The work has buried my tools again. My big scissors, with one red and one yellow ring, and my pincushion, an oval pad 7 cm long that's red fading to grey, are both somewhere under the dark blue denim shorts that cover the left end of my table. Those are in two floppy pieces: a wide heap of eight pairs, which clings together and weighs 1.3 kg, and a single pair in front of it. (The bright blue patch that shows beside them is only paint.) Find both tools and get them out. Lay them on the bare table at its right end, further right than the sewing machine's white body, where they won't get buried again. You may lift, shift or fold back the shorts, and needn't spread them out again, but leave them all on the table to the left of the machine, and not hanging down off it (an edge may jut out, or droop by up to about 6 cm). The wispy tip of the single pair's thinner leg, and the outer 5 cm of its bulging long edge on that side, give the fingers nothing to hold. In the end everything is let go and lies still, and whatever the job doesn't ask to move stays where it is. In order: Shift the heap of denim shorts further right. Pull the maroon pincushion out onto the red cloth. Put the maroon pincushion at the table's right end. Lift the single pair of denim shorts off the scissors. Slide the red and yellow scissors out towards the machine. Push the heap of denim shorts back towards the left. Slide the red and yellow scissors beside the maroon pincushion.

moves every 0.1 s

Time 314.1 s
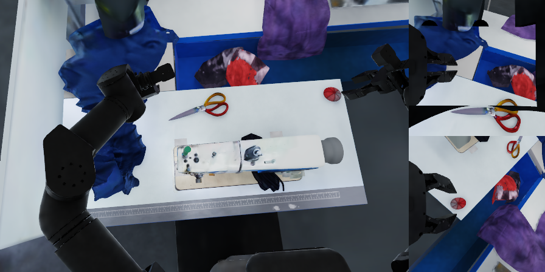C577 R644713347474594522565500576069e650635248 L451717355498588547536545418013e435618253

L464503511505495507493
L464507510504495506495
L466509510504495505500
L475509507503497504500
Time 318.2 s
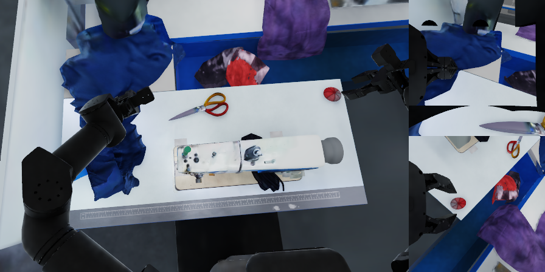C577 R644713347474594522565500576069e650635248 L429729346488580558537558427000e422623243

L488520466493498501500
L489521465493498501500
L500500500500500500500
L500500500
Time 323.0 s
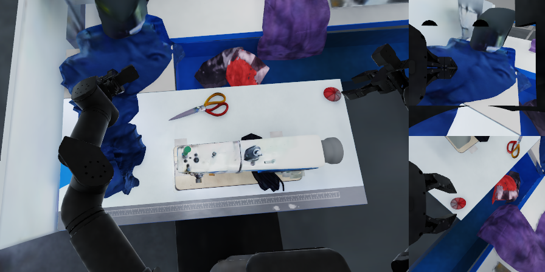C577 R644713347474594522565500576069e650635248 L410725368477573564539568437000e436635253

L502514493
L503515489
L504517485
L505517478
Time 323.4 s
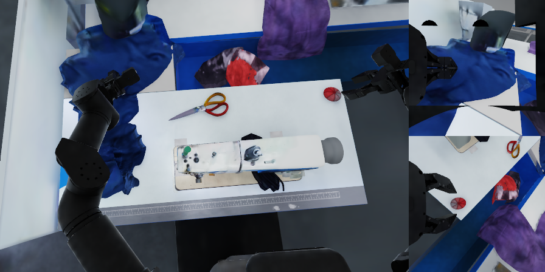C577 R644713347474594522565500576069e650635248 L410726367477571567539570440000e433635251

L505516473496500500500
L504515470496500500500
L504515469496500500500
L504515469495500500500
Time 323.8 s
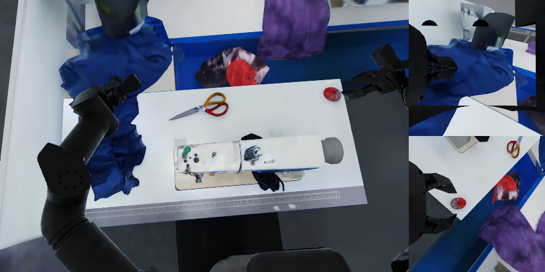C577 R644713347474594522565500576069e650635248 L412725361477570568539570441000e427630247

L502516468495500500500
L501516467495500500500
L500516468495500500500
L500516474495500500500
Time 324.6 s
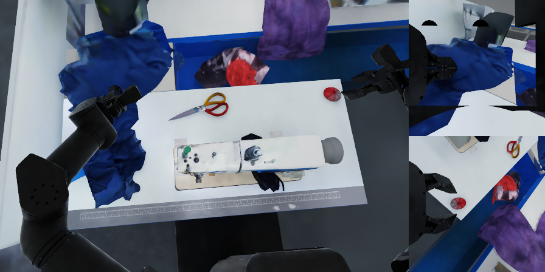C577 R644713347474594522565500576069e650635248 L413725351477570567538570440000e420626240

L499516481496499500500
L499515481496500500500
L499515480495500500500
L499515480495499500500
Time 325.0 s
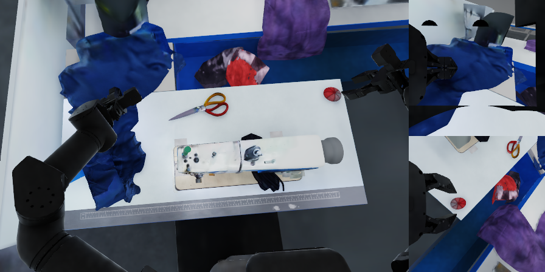C577 R644713347474594522565500576069e650635248 L413725349477570567538570440000e419625239

L499515482496499500500
L499515484496500499500
L499515485496500499500
L499515486495500500500
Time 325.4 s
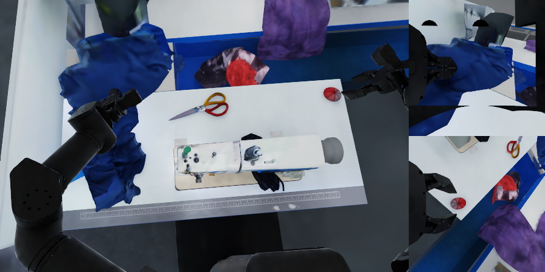C577 R644713347474594522565500576069e650635248 L413725348477570567538570440000e418625238

L499515486495499500500
L499515487496499500500
L499515487496499500500
L499515487496500500500
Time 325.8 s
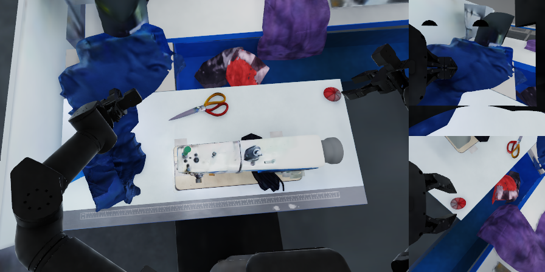C577 R644713347474594522565500576069e650635248 L413725348477570567538570440000e418625238

L499515487496500500500
L499515483496500500500
L500515479496500500500
L500515474495499499500
L500517468495499499500
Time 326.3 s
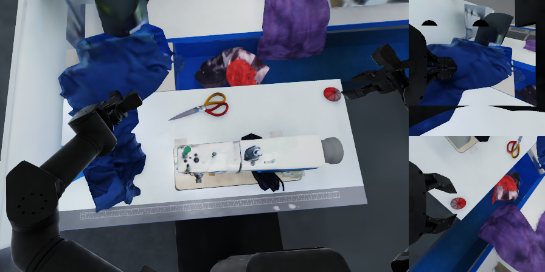C577 R644713347474594522565500576069e650635248 L414724345477570568538570440000e416624236

L499511470495499500500
L499506471495499500500
L499490479495499500500
L499475487496500500500
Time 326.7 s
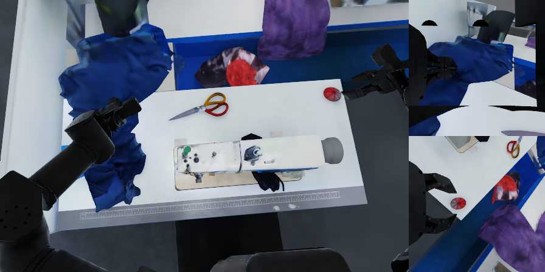C577 R644713347474594522565500576069e650635248 L414722337477574564539567437000e413621230

L500461498
L501454505
L502462505
L501472504
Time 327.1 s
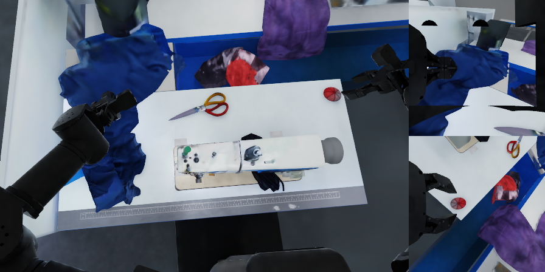C577 R644713347474594522565500576069e650635248 L414707337477574564539567437000e411615226

L500486501
L499495500
hold
hold
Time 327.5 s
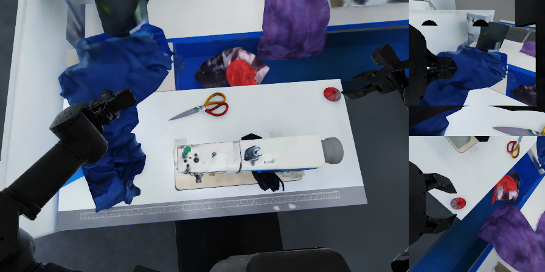C577 R644713347474594522565500576069e649635248 L414705337477573564539567437000e411614225

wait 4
R491503501500498500500e497501502
R466509505499494501500e489504510
R430518509499487502500e476508520
R397523509499482503500e464511528
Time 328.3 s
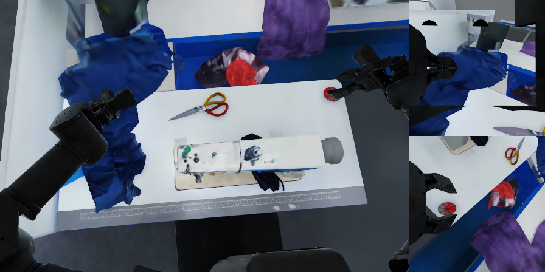C577 R626718350470594518556502583069e643637254 L414705337477573564539567437000e411614225

R375525503498478502500e453512532
R360523495498474501500e443510534
R353519486500472501500e436507531
R358514475501473500500e435504525
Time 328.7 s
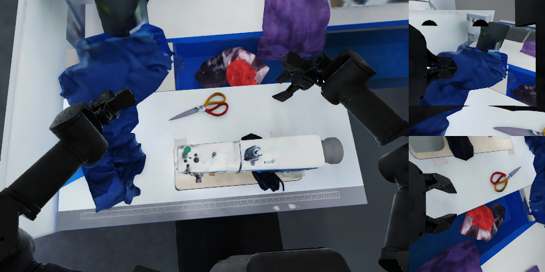C577 R570727349465593505524504597069e622640266 L414705337477573564539567437000e411614225

R369510466501474499500e435501519
R383506461502475499500e438499513
R406504463503479499500e448497507
R431503469503484499500e460497503
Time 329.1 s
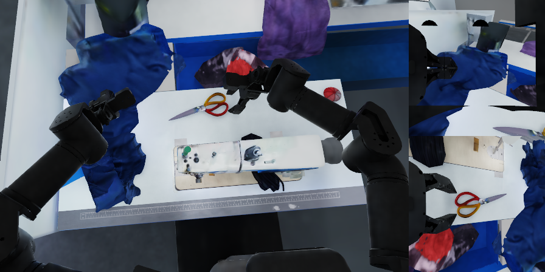C577 R526730336465594496492501600069e600640272 L414705337477573564539567437000e411614225

R460502481502491499500e475498501
R485500493501496499500e489499500
hold
hold
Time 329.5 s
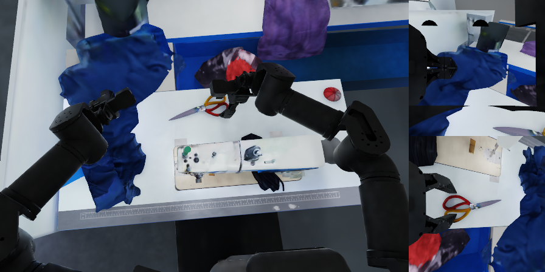C577 R519730333466594496486500599069e595640273 L414705337477573564539567437000e411614225

hold
hold
R499502499500500500512
R498504498500500500512
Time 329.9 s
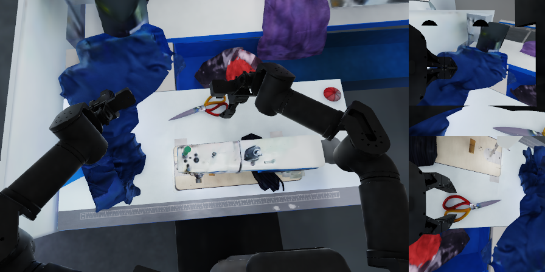C577 R519730332466594496486500599074e595640273 L414705337477573564539567437000e411614225

R498505498500500500510
R499505498
R499505498
R499505498
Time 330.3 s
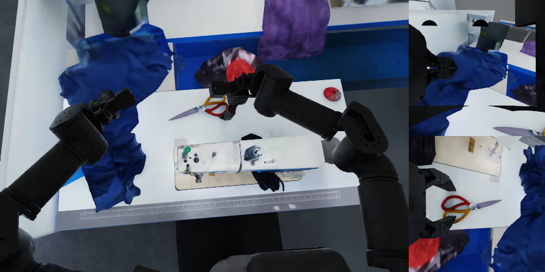C577 R518731332466594496486500599081e594641272 L414705337477573564539567437000e411614225

R498505498
R499506499
R499505499
R500505499
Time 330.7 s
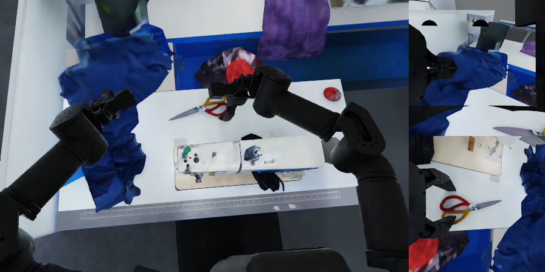C577 R518733332466594495486500599081e593642272 L414705337477573564539567437000e411614225

R500505500
R500506500
R500506499
R500506499
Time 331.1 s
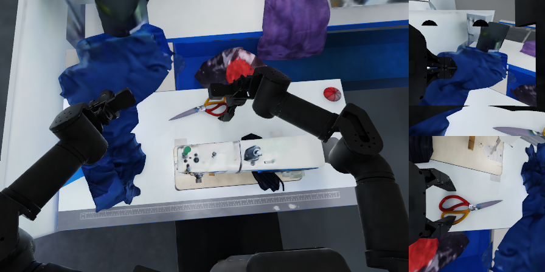C577 R518734332466594496486500599081e593642272 L414705337477573564539567437000e411614225

R501506499
R501506500
R500506500
R500504499
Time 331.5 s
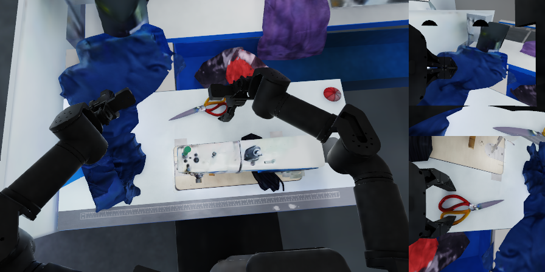C577 R518736332466594496486500599081e592643272 L414705337477573564539567437000e411614225

R500503499
hold
hold
hold
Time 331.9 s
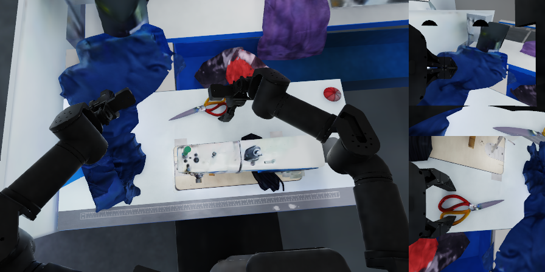C577 R518736332466594496486500599081e592643272 L414705337477573564539567437000e411614225

hold
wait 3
R500500500500501500460
R500500500500501500460
R500499499499500500466
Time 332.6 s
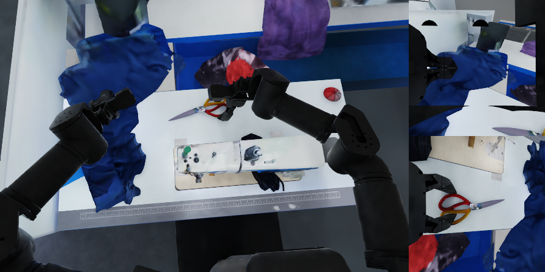C577 R518737332466594496487500599067e592644272 L414705337477573564539567437000e411614225

R500500500500500500473
R500500500500500500473
R500500500500500500473
hold
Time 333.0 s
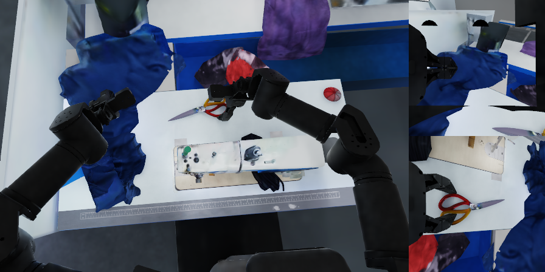C577 R518737332466594496486500599067e592644272 L414705337477573564539567437000e411614225

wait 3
R503499500
R505498501
R510496503
R513495504
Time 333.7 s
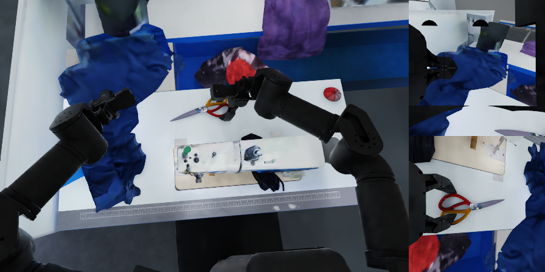C577 R521736332467594495487500599067e594643272 L414705337477573564539567437000e411614225

R514494505
R508495503500501500490
R508496503
R510496502501501501490
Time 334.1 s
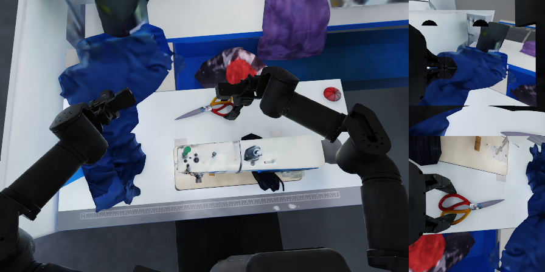C577 R525736332467594495488501599067e598642272 L414705337477573564539567437000e411614225

R514496504
R514495504500502501490
R513495504
R513495504501502500490
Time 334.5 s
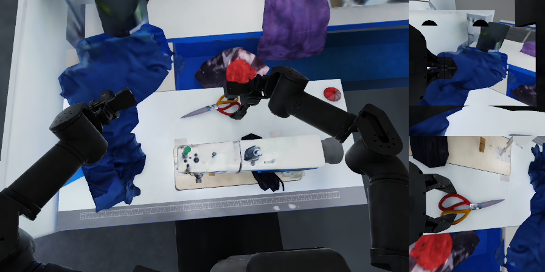C577 R532735333467594496490501599067e604642271 L414705337477573564539567437000e411614225

R508496503
R507496503
R510496504500501501490
R514497505
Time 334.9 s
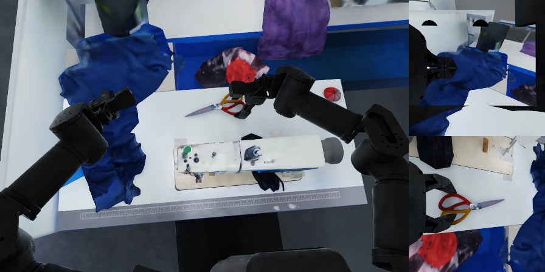C577 R536735333467594497492501600067e608641271 L414705337477573564539567437000e411614225

R513497504501502501490
R513497503501502501490
R513497503500502500490
R513497503
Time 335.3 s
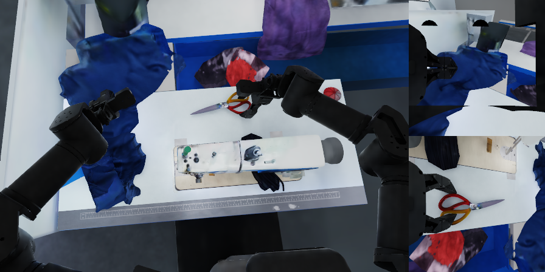C577 R542735334467594498494501600067e612641270 L414705337477573564539567437000e411614225

R510497502500501501490
R511497503501502501490
R512498503
R512498503500502500490
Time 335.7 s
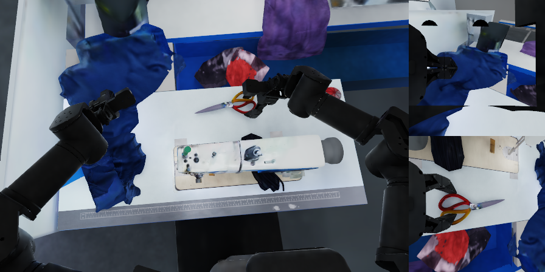C577 R547735334466594498496500600067e616641269 L414705337477573564539567437000e411614225

R513498504
R513497503500502501490
R514497504
R514497504501502500490
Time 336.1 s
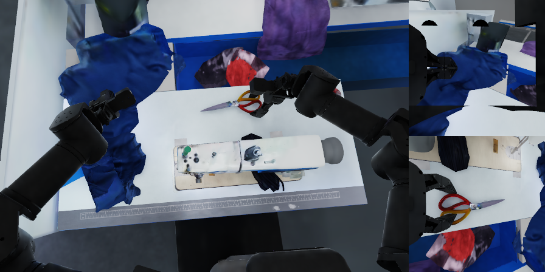C577 R553735335466594499499501600067e620640268 L414705337477573564539567437000e411614225

R510497503
R511497503501502501490
R512497504
R514498504501502500490
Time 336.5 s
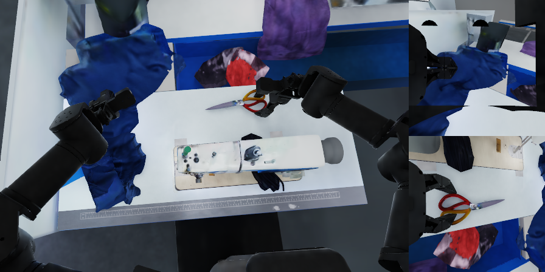C577 R559734336466594500501500600067e623640266 L414705337477573564539567437000e411614225

R513498503
R514498503500502500490
R514497504
R514497504501502501490
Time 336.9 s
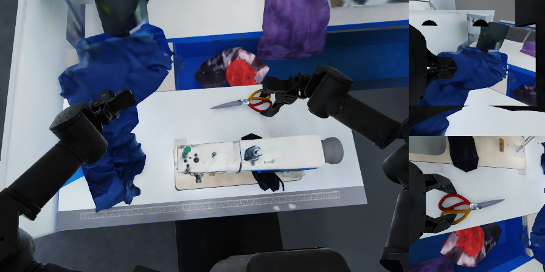C577 R564734336467594501504501600067e626639265 L414705337477573564539567437000e411614225

R511498504
R511498503501502501490
R511497503
R514497504500502500490
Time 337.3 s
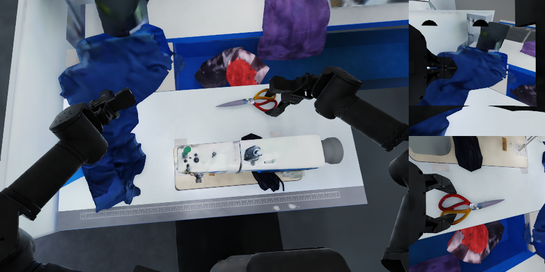C577 R570734336466594502506500600067e630639263 L414705337477573564539567437000e411614225

R514498504
R514498504501502500490
R515498504501503500490
R514498503
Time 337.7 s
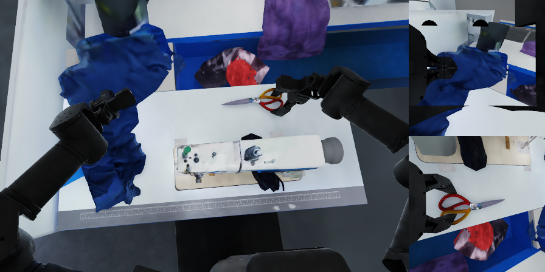C577 R576735337467594503509500600067e632639262 L414705337477573564539567437000e411614225

R511497503
R511497502500502501490
R513498502501504501490
R514498501501504500490
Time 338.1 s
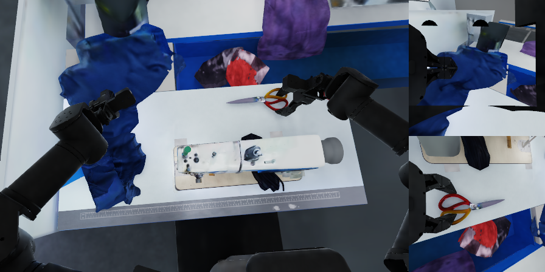C577 R581734337467594504512500599067e635638260 L414705337477573564539567437000e411614225

R514498501500503500490
R513497501500503501490
R514497501501503501490
R514498502501503500490
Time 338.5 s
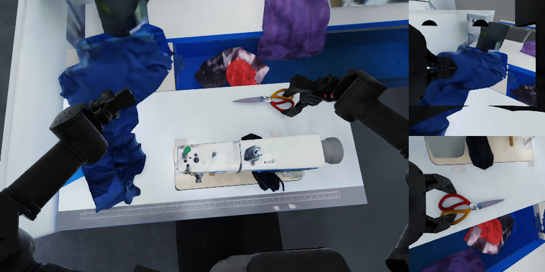C577 R587734336467594505516500599067e639638258 L414705337477573564539567437000e411614225

R512498500501504500490
R512498499501505501490
R513497497500505501490
R514497497500505500490
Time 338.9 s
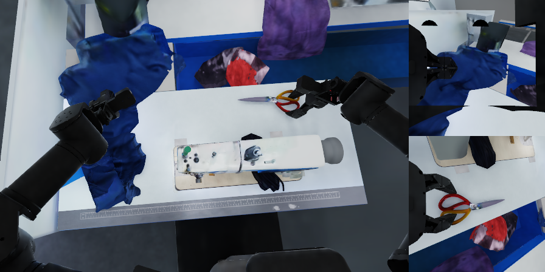C577 R593735335467594507523501597067e642637255 L414705337477573564539567437000e411614225

R513497498501505500490
R513498498501505501490
R511498498501505501490
R511498498501505500490
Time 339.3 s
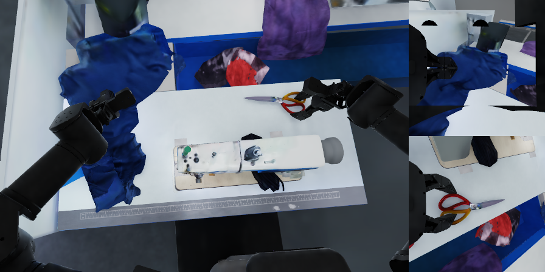C577 R598735333468594510530500595067e646636252 L414705337477573564539567437000e411614225

R510497497500505500490
R512497497500505500490
R513497497501506500490
R513498497501506501490
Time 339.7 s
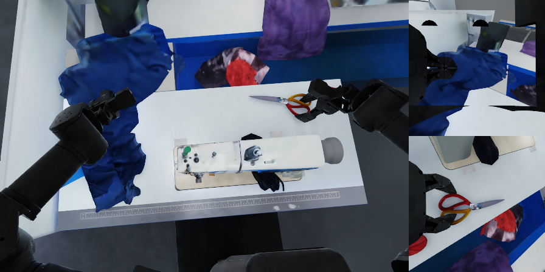C577 R603734331469594512537500593067e649636249 L414705337477573564539567437000e411614225

R513498496501505501490
R510498498501504500490
R510497497500505500490
R510497497501506500490
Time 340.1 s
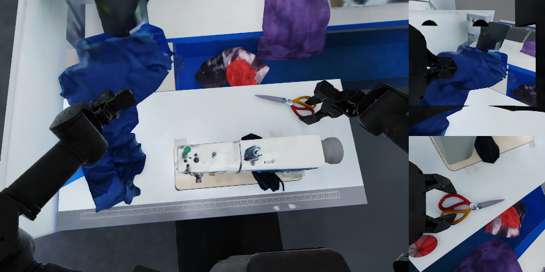C577 R608734329470594514544500590067e652635246 L414705337477573564539567437000e411614225

R513497497501506500490
R513498496500505501490
R513498497501506500490
R514498497501506500490
